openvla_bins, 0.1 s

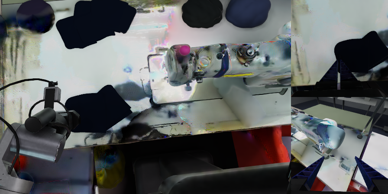R 662 -72 666, -49 -59 64, 81 -58 8, 103. L -268 59 785, -6 -20 98, 100 -5 5, 9. Camera 841, 4 -14 -99

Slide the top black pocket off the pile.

128 128 128 128 128 128 255 126 132 127 128 127 116 0
